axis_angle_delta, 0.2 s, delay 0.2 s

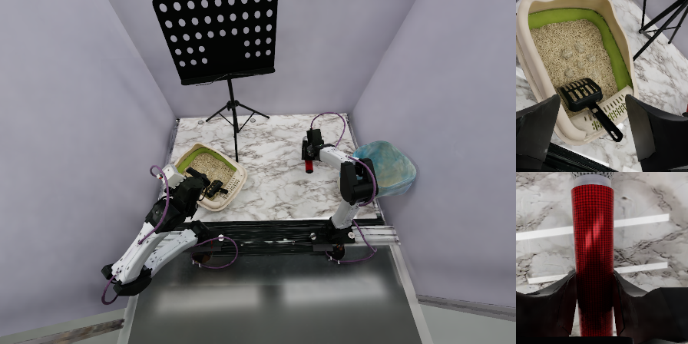R 418 -243 59, 59 -5 -81, -6 -100 1, 40. L 186 290 256, 87 25 -43, 45 -78 44, 84. Camera -156 27 961, 47 1 -88, -2 -100 -2

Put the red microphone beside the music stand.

right position: 12.7 6.3 2.4; rotation: 0.06 -0.25 0.97 12.4; gripper: 0.0
left position: 0.0 0.0 0.0
